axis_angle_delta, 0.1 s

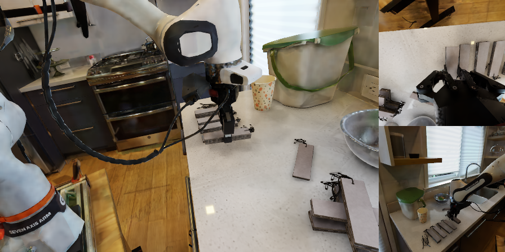R 521 -102 38, -2 2 -100, 47 88 1, 35. Camera 241 -516 369, 33 80 -49, 87 -46 -17

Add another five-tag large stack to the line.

position: -0.6 -0.5 -0.4; rotation: -0.58 -0.49 0.66 2.1; gripper: 0.0
